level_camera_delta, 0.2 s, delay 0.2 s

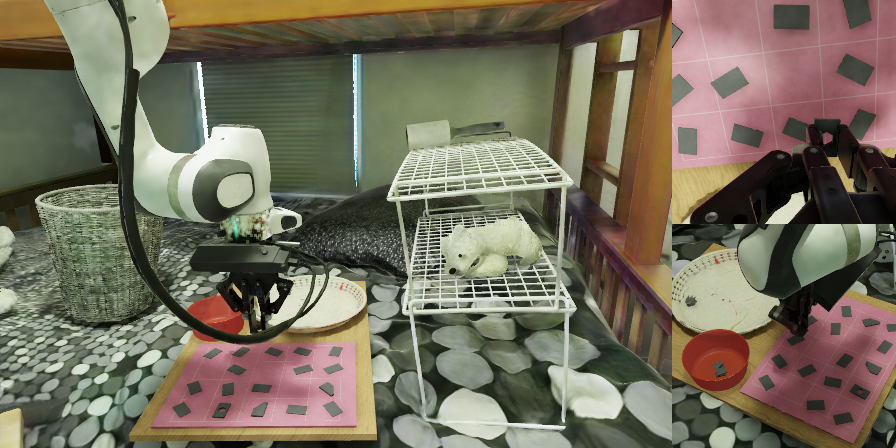R -151 401 715, 1 100 2, -99 0 15, 18. Camera 488, -1 29 96, 100 4 0

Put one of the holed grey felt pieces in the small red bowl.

R407481597498503501482
